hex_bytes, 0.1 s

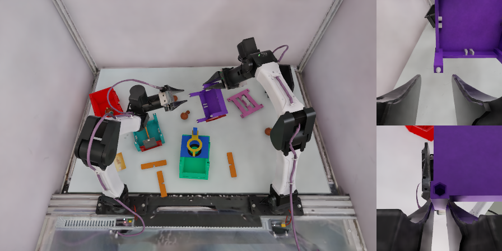R 58 689 572, -75 65 11, 27 45 -85, 14. L -42 765 583, 95 -1 31, 28 46 -85, 39. Camera 968, -2 87 50, 100 3 0

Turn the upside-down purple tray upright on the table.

8008008007F88097F9FFF8027FB80280080080089B
